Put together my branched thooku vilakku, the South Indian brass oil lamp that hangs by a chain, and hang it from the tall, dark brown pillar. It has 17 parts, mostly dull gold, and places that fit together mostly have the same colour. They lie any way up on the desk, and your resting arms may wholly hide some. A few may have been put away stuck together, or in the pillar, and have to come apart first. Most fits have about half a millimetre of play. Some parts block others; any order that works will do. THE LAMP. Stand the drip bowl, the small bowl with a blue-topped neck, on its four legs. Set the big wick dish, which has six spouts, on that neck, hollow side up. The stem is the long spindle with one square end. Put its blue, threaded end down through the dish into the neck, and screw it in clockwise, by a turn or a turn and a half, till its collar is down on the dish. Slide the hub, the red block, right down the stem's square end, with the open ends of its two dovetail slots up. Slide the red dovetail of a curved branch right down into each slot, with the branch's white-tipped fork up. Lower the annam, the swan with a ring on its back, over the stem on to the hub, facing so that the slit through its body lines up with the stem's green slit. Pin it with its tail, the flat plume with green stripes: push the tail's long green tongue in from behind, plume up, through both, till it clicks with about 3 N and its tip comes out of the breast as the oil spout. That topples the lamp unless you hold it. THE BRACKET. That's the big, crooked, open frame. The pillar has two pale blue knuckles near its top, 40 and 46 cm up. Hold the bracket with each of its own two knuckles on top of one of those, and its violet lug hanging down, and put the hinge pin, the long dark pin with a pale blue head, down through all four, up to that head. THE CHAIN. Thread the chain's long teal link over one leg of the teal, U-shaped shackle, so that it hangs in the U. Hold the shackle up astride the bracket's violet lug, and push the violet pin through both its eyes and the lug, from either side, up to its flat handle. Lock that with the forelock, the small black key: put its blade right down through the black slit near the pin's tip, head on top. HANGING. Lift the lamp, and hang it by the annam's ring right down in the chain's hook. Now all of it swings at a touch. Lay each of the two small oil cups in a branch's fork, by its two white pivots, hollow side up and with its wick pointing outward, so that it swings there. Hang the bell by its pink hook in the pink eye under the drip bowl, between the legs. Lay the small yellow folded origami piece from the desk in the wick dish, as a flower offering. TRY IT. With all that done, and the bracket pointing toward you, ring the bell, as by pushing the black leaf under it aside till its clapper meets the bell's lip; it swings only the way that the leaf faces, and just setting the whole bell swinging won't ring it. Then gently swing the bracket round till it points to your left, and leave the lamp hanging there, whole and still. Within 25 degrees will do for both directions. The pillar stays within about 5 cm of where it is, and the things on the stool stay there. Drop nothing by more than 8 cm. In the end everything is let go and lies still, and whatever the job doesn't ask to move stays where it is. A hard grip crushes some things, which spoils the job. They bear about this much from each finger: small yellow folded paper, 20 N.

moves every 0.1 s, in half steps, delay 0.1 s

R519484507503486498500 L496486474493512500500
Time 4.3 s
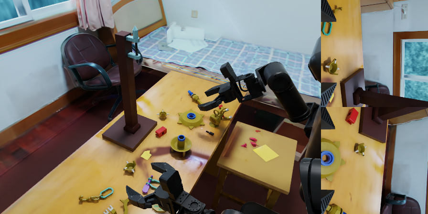C537 R542663472427560533541499591108e654653425 L478664374428527564565497576108e593654280

R540470515507472496500 L492472449484524500500
R538474528509482495500 L484472451486514504500e451476431
R539480525507480496500 L487476452485514502500e452470433
R544478518507470496500e603426577 L493478443481524500500
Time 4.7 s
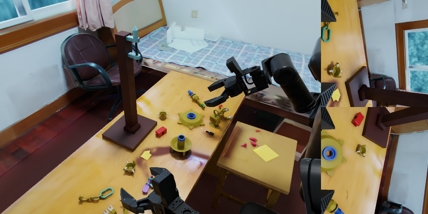C537 R549656473422560519520495598108e666645437 L478659364440535572578504563108e585649269

R540486527509484495500e580438559 L484476451488514503500
R542500523507480493500 L484486451487516501500
R546496519507468496500 L493490443480526498500
R563504534511468491500 L479488424478526502500
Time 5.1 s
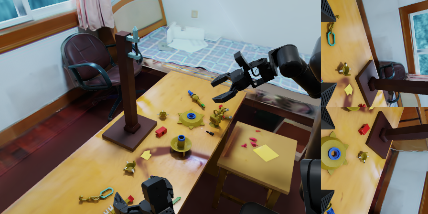C537 R557653477421561506500489599108e682631445 L476655354453543577587511547108e576641258

R563512530510468489500 L483494426479526501500
R562512528509466492500 L482500424477526500500
R560514529509466492500 L482500424477526500500
R539514521505484492500 L485502453487514501500
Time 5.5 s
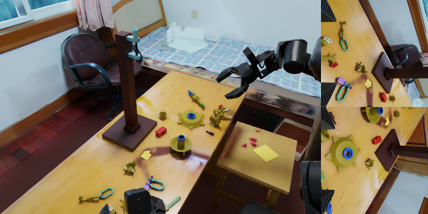C537 R567654481423564492476484596108e693619448 L474655342468554578595516528108e568632250

R532510518504486495500 L487504459489512502500
R533504512505478497500 L496504458487518498500
R537506522507480496500 L487500452486514499500
R520504514503490498500 L491500473493508500500
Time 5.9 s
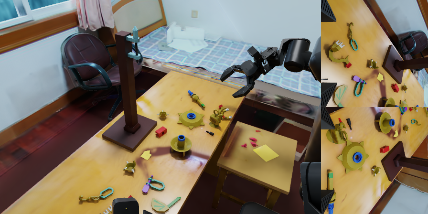C537 R573655484427566484463481591108e696615448 L472655333476561576597518516108e562625246

R507504507 L494502478496508500500
L495502477493510500500
L493502476493506500500
L495500480494506501500
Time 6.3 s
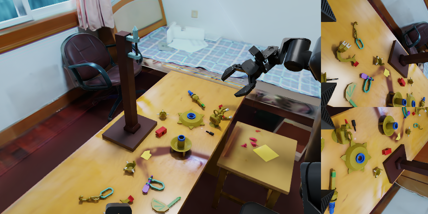C537 R574656484427566484463481591108e696614448 L472655329481564574598519509108e560622245

L496502482496506500500
L494500483496506500500
L494502483496506500500
L495500484496504500500
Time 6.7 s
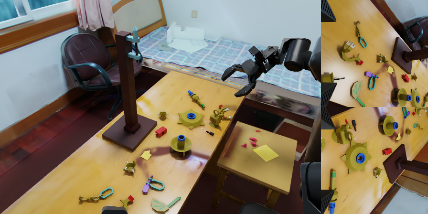C537 R574656484427566484463481591108e696614448 L471655326484566573598519504108e558620244

L496500490
L498500497
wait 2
Re490524492
Re480550479
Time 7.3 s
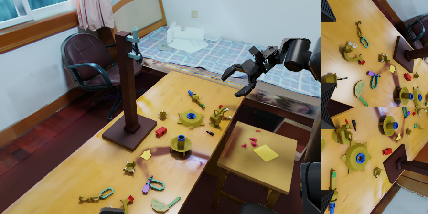C537 R574656485428567484462481591108e696616447 L471655325485567573598519503108e557620244

R496496498e473564474
R495494499e467566473
R496496500
R497498499
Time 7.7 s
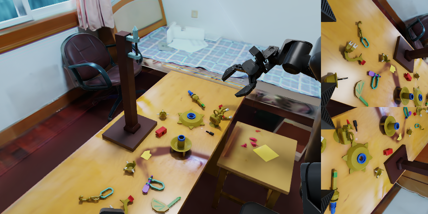C537 R574655485427566484463481591108e693624444 L471656325485567573598519503108e557619244

hold
hold
hold
hold
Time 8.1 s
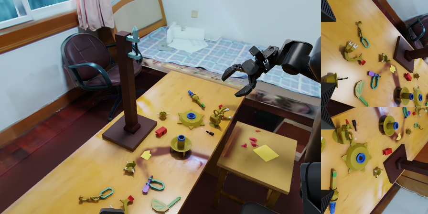C537 R574656485427566484463481591108e692625443 L471656325484567573598519503108e557619244

hold
hold
hold
hold
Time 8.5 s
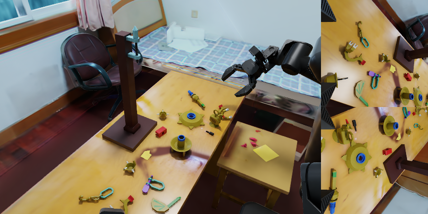C537 R574656485427566484463481591108e691626444 L471656325484567573598519503108e558620244

hold
R488506496505492492500 L517504525510502496500
R476510491511482487500 L536508548520506495500
R471510492512480486500 L545512559524506493500
R473512493511480487493 L543512558524506493500
